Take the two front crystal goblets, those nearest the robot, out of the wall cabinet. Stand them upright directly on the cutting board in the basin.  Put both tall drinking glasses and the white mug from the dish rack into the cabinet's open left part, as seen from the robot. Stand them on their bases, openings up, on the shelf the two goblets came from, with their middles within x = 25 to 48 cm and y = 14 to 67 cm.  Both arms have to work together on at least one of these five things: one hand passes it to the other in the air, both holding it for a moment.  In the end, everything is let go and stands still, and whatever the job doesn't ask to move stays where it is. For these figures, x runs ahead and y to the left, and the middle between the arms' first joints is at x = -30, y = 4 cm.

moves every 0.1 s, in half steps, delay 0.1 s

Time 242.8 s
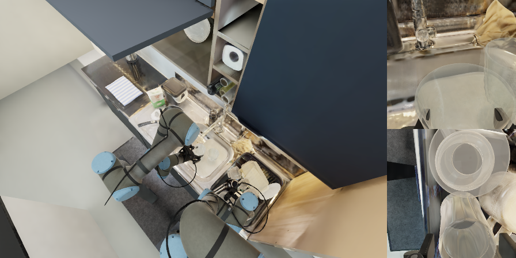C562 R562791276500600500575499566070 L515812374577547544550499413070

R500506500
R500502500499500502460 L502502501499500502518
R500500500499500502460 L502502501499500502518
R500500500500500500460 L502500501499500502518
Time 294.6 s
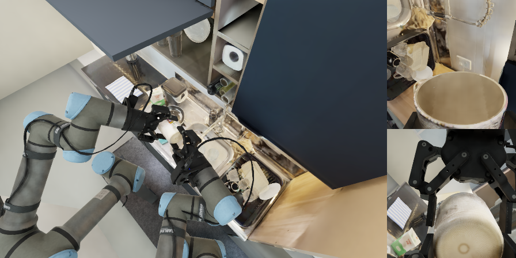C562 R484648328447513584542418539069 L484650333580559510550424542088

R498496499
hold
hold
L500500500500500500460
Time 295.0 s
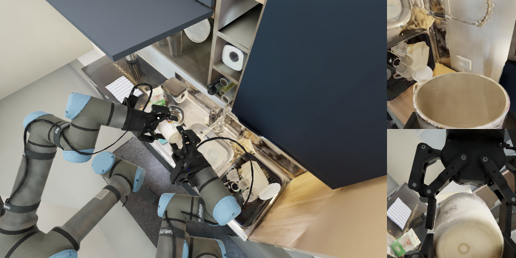C562 R483647328447513584542418539069 L484650333580559510550424542088

L500500500500500500460
L500500500500500500460
L500498500501500498460
L500498500501500498460
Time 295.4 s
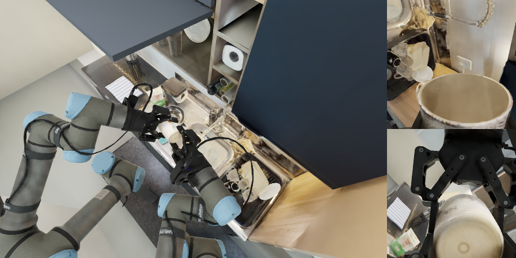C562 R483647328448513584542418538069 L484650333580559510550424542075

L501498498501500498460
L501500498
hold
hold
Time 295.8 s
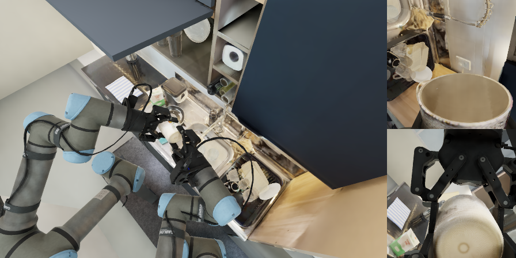C562 R483647328448513584542418538069 L484650333580558511550424542075

hold
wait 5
R498502499500500500520
R498502499500500500520
R498502499500500500520
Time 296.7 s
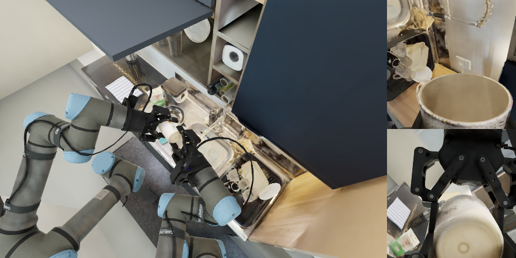C562 R483647328448513584542418538071 L484650333581558511550424542075

R500502500500500500514
hold
hold
hold
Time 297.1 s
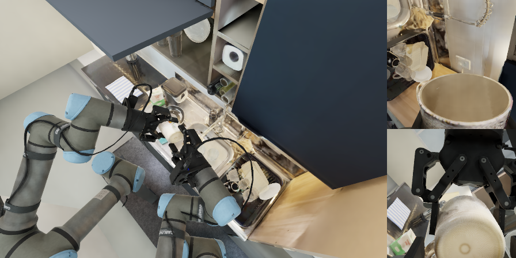C562 R483647328447512584542418538088 L484650333581558511550424542075

R510508503
R535524504
R567544502
R590554492
R591550485
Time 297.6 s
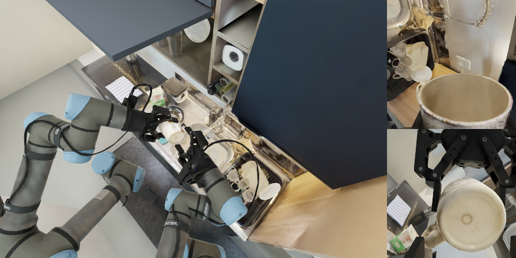C562 R491652328448513584542418538088 L484650333581558511550424542075

R566536483
R533516490
R508502496
hold
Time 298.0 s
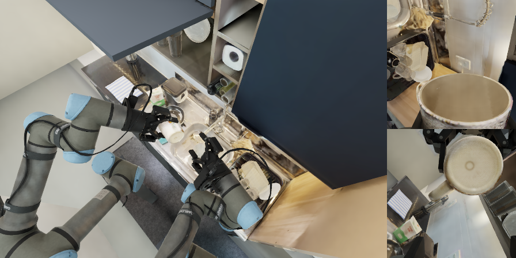C562 R501658326448513584542418538088 L484650333581558511550424542075

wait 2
L501500506502500501490
L503496522510502503490
L507492546522506504490
L513486568535510507490
L516484589545512507490
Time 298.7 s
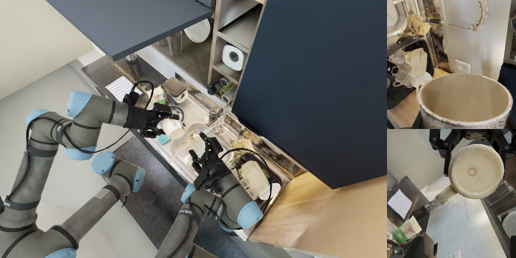C562 R501658326448513584542418538088 L485649338580559514552422534075

L522480608553514511490
L524478625561514513490
L528476636566516516490
L530474643570516517490
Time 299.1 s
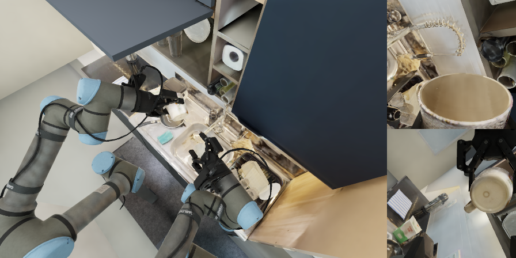C562 R501658326448513584542418538088 L489646358577557527559419501075

L532472647572514521490
L534472648574512522490
L533474646573510524490
L533476640570510524490
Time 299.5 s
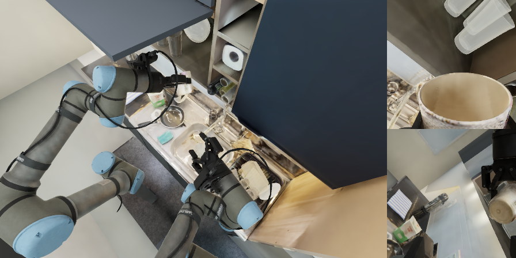C562 R501658326448513584542418538088 L494641385573550546567437462075

L530478630567508525490
L529480619564504525490
L524482608558502523490
L521484593552500521490
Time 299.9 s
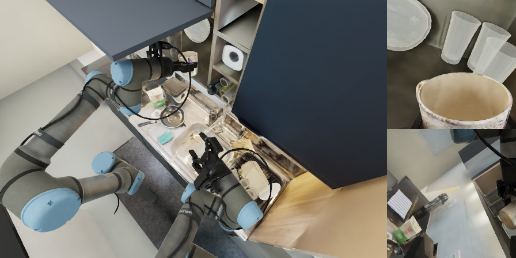C562 R501658326448513584542418538088 L500637408569539562573469438075

L516488576544500519490
L514492560536498516490
L509494543527498511490
L506496525516498505490
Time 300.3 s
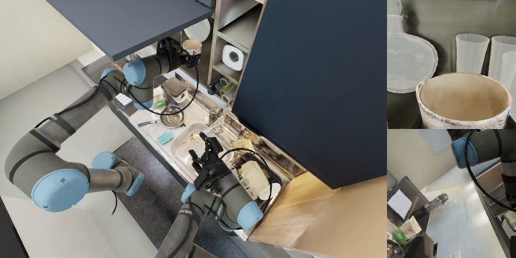C562 R501658326448513584542418538088 L503636421565528571575495434075

L501496511508500503490
hold
hold
hold
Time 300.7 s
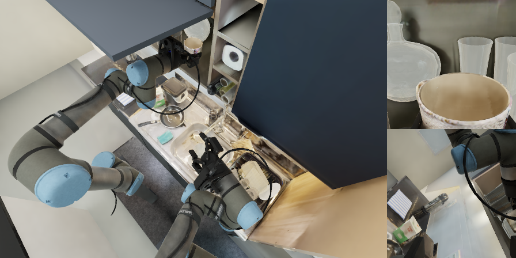C562 R501658326448513584542418538088 L503636424564526572575500434075

hold
hold
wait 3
L502510501
L502518501
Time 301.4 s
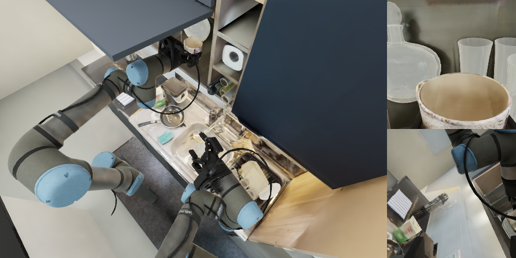C562 R501658326448513584542418538088 L503635424564526572575500434075

L500528500
L500528500
L500530500
L500528500
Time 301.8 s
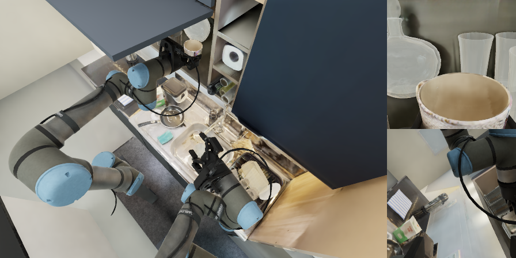C562 R501658326448513584542418538088 L503639424564526573575500434075

L501526498
L501522498
L501518498
L500514500
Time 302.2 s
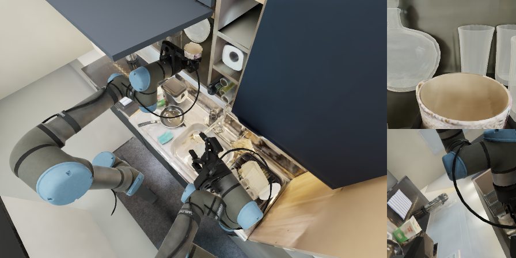C562 R501658326448513584542418538088 L503643424564526573575500434075

L500510500
L500506500
L501504498498500499514
L500504500498500499513
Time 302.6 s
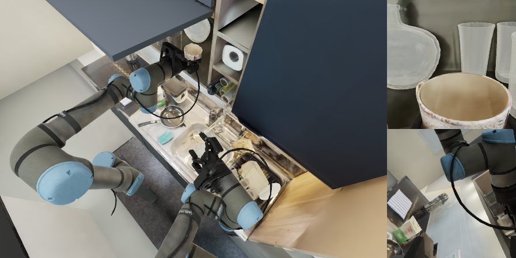C562 R501658326448513584542418538088 L503644424564526573575500434075

L500504500500500500513
L500504500499500502510
L495494493
L488486486
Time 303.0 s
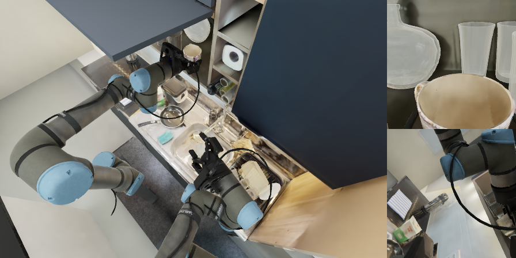C562 R501658326448513584542418538088 L503644424564526572575500434088

L483476479
L482478481
L482480481
L482482481
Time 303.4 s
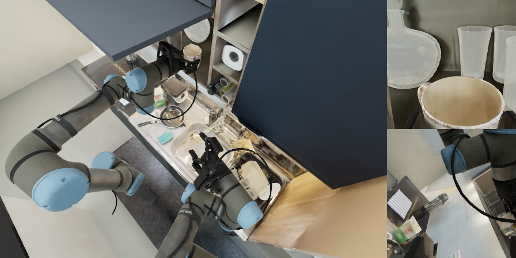C562 R501658326448513584542418538088 L500641421564526572575500434088

L483482479
L484482482
L484482482
L484482482
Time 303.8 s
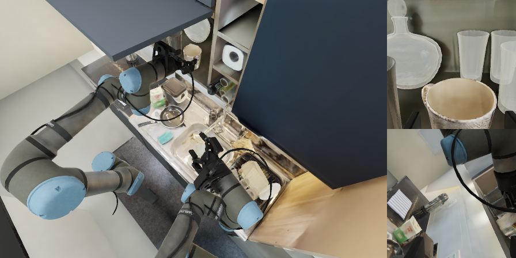C562 R501658326448513584542418538088 L497638417564527572575500434088

L483480479
L482480481
L482478481
L482478481
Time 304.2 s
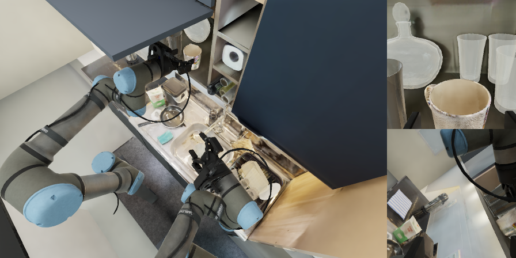C562 R501658326448513584542418538088 L494634414564527572575500434088

L484478482
L484478482
L484478482
L483478479
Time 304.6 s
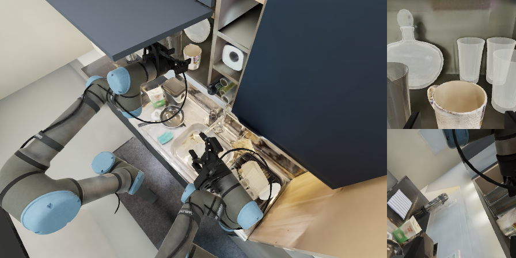C562 R501658326448513584542418538088 L491631410564527572575500434088

L489486489
L495492493
hold
hold
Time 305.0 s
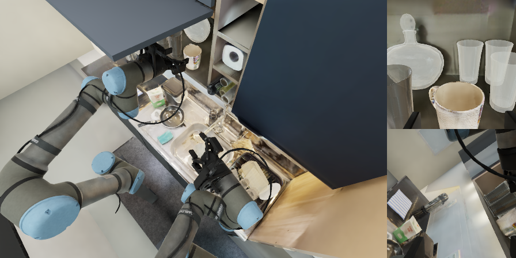C562 R501658326448513584542418538088 L490629408564527572575500434088

hold
hold
hold
hold
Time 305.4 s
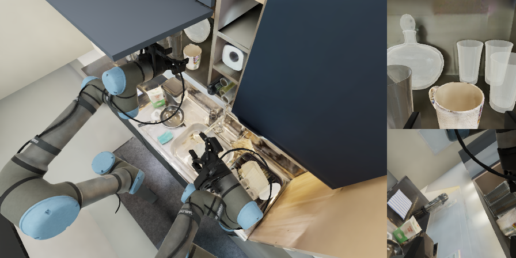C562 R501658326448513584542418538088 L490629408564527572575500434088

hold
hold
hold
hold
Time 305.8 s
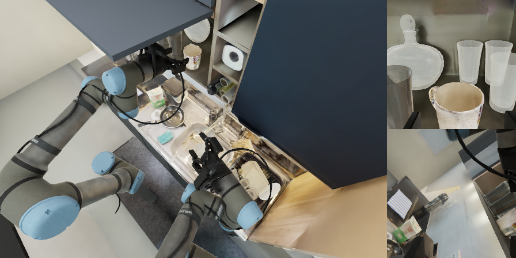C562 R501658326448513584542418538088 L490629408564526572575500434088

hold
hold
hold
hold
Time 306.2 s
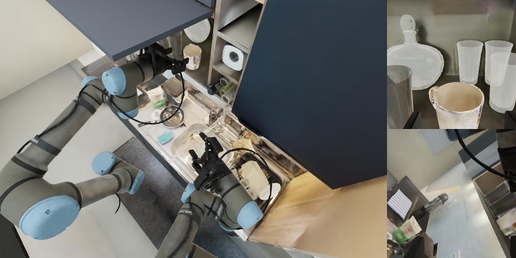C562 R501658326448513584542418538088 L490629408564526572575500434088

done
